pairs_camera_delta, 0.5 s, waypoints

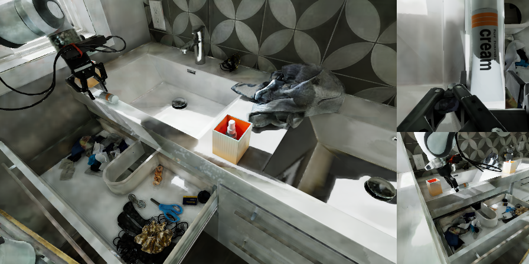R -370 -143 784, 32 80 51, -59 59 -55, 49. Camera 444, -5 -71 -71

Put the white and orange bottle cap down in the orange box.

position x=+1 y=-2 z=-3 rotation rx=+0.1 ry=+0.0 rz=+0.0 grip=-43
